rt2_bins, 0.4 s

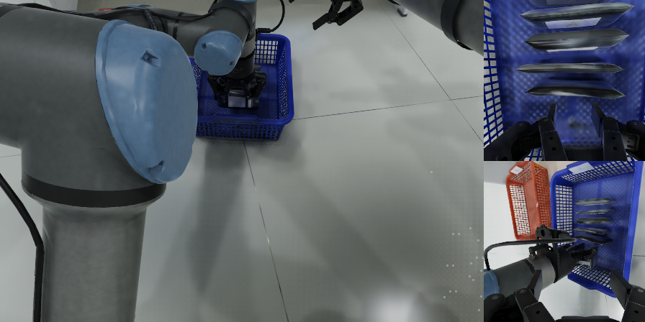R 702 -147 279, 4 70 -71, -4 -71 -71, 78. L 669 -10 54, 7 0 -100, -6 -100 0, 44. Camera 0 -3 703, 60 -2 -80, -1 -100 2

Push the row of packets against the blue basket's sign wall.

0 128 128 128 128 128 128 29 133 128 113 128 128 128 126
